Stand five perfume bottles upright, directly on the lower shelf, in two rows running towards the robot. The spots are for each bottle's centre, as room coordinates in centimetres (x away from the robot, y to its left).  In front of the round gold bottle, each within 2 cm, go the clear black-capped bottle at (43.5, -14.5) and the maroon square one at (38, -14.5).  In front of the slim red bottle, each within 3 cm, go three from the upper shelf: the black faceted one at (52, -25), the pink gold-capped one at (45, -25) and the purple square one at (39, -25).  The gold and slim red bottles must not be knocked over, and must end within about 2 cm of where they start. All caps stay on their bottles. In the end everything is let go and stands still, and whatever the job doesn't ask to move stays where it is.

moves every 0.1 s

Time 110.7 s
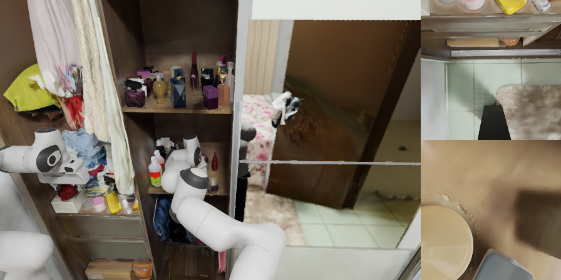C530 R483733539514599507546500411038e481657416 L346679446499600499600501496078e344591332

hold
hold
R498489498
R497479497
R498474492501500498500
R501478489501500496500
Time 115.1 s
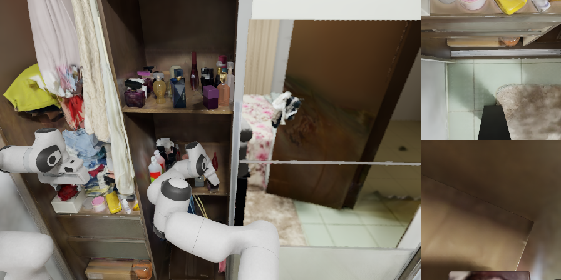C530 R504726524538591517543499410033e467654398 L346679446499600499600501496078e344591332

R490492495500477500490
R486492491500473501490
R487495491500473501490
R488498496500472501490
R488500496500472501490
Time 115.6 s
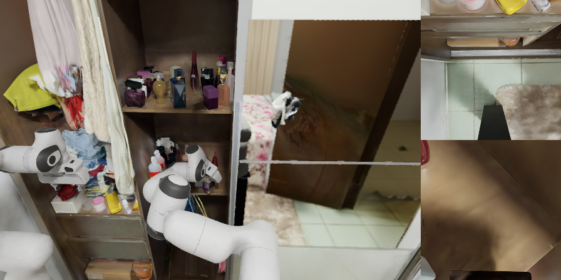C530 R497723521525591532581498441033e466645392 L346679446499600499600501496078e344591332

R487500497500473501490
R485501498501473501490
R486504501501474501490
R486506504500475501490
R485508509500474501490
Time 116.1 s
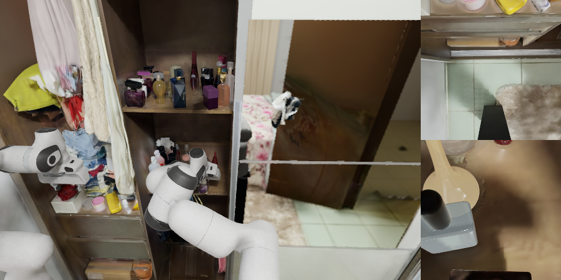C530 R489725520508591540599498486033e470636393 L346679446499600499600501496078e344591332

R482510512500474502490
R486512515501480502490
R490512516501486501490
R494511511501493501490
R496511506
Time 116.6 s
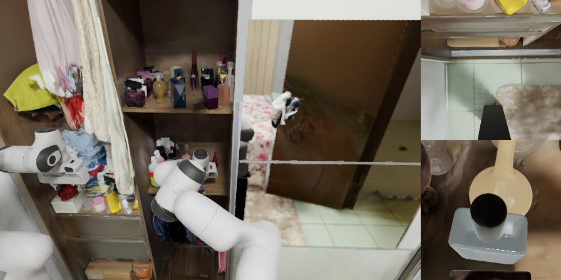C530 R484730525495591541599499513033e474636401 L346679446499600499600501496078e344591332

R499506502e497507501
R498502502
hold
hold
hold
hold
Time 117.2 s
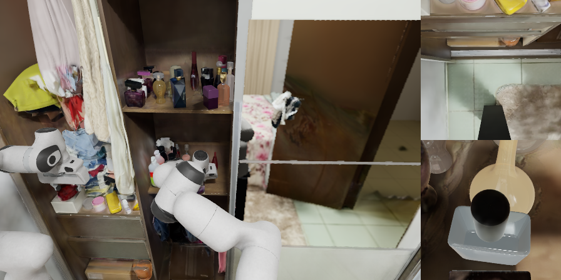C530 R484731526495591541599500513033e474638401 L346679446499600499600501496078e344591332

R500500501500499500517
R500500501500500500517
R500500501500500500517
hold
hold
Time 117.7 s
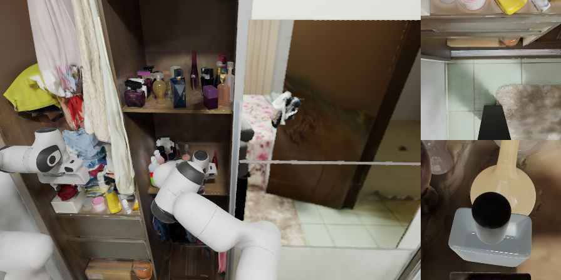C530 R484731526495591541599500513050e474637400 L346679446499600499600501496078e344591332

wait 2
R501487494
R502474488
R502457480501501501500
R502451476502501501500
R502444473505502500500
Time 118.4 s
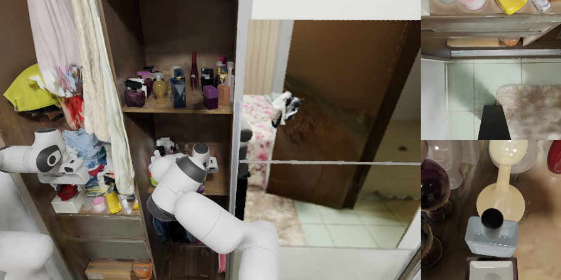C530 R484713519494590544599500513050e475625391 L346679446499600499600501496078e344591332

R502439471507503500500
R500436469508503501500
R500436469509503501500
R501436471509504501500e509477447
R500437470509504501500
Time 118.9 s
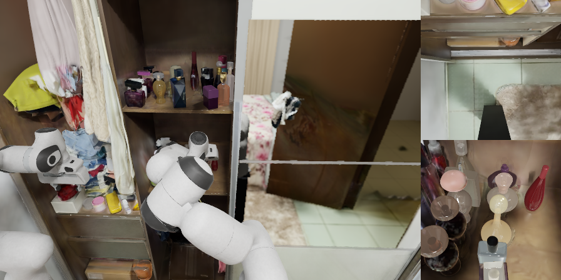C530 R484679506496581559600500507050e479610366 L346679446499600499600501496078e344591332

R499437470509504501500
R501438470510504500500
R501438471510504500500
R500438471509504500500
R501437472509504500500
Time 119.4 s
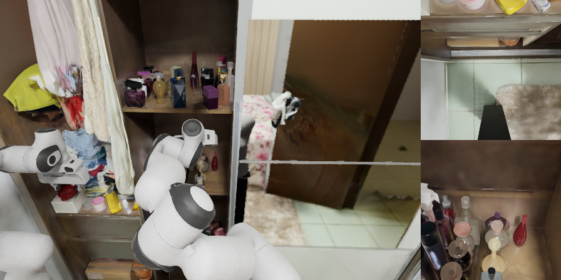C530 R483645492500568573600500501050e479611340 L346679446499600499600501496078e344591332

R502438473509504500500
R501439473509504500500
R501439473509504500500
R500438473510504500500
R500438474510503500500
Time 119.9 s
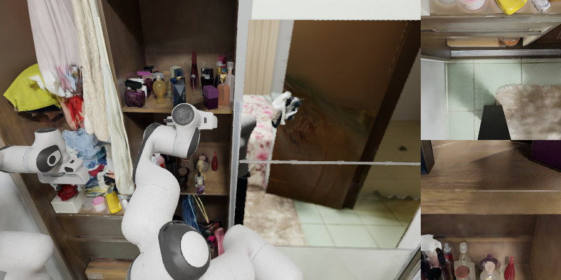C530 R482611479505553585600500494050e477622325 L346679446499600499600501496078e344591332

R500438474509503500500
R501438475509504500500
R501442476508504499500
R500447479508504499500
R501460485506503500500
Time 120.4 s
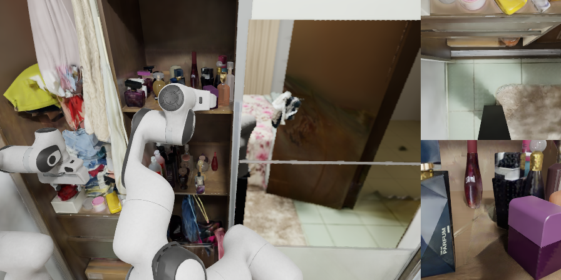C530 R481580466510537592599500489050e476627321 L346679446499600499600501496078e344591332

R501470490504502500500
R502488496
R501497499
R501503501
hold
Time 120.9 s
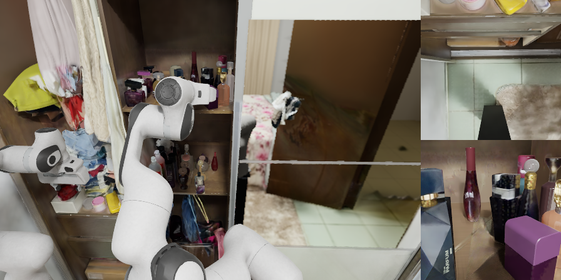C530 R482575464511535593599500488050e477625323 L346679446499600499600501496078e344591332

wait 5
R496493509493494500500
R492487518486487500500
R490477528479480500500
R491475529478479499500
R487478526479480497500
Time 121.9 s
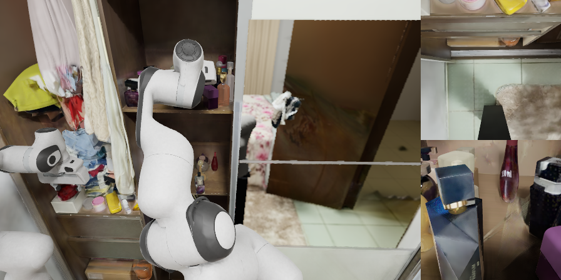C530 R478568475488561578599500515050e490605335 L346679446499600499600501496078e344591332

R487479524481483496500
R490482523483485495500
R492482522485486494500
R493485517488488495500
R493487513490490496500
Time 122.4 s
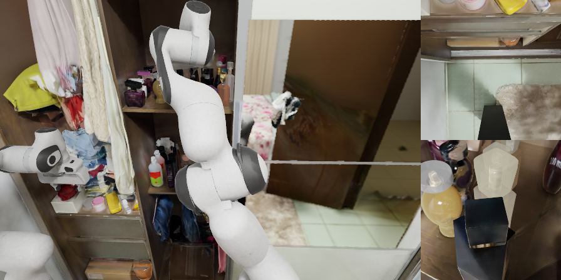C530 R474561485476581554592500540050e507590361 L346679446499600499600501496078e344591332

R495491509493493497500
R497492508495495497500
R498496504497497498500
R499497501
R500499498
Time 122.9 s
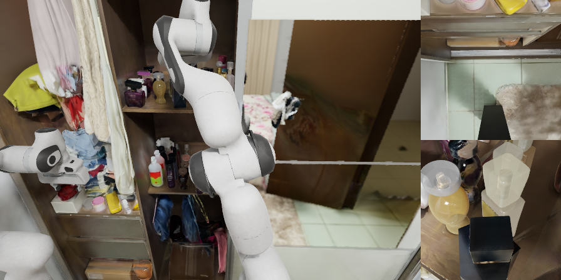C530 R472559488476585547589500546050e514589373 L346679446499600499600501496078e344591332

hold
hold
hold
hold
R494503513505500503500
R487506526510501505500
